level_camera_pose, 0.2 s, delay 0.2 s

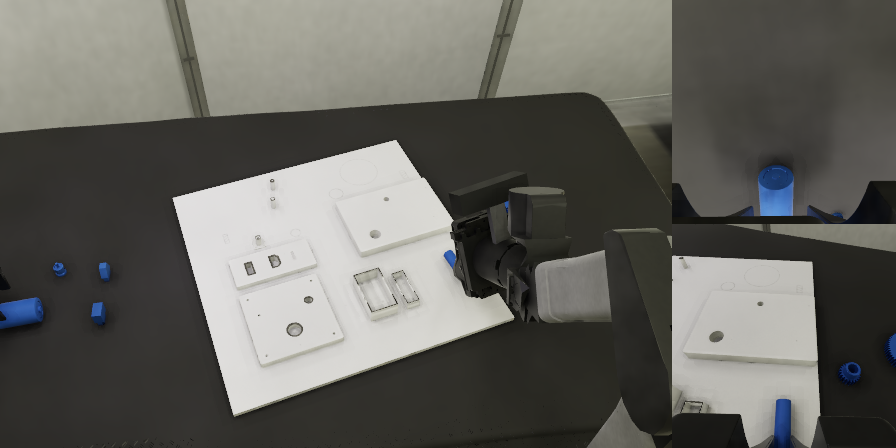R 169 690 523, -32 58 75, 92 0 40, 12. L -439 663 463, 0 100 3, -22 -3 98, 46. Camera 711, -1 75 66, 100 1 0
R542672381468558575592500540012 L390666366500600503478497598046

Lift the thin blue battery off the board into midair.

R542673381467558575592501540000 L390666366500600502478498598046
